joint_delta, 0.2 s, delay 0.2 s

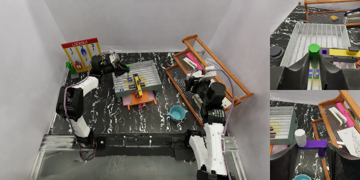R joints -6 36 46 -20 -17 -2, 269 -286 303, 97 18 -16, 18 -98 -1, 57. L joints -12 100 62 31 60 6, 412 69 223, 31 -95 -6, -95 -31 -1, 18. Camera -192 2 962, 51 2 -86, 1 -100 -2

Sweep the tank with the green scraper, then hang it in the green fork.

R500500500500500500459 L524480484568519430482
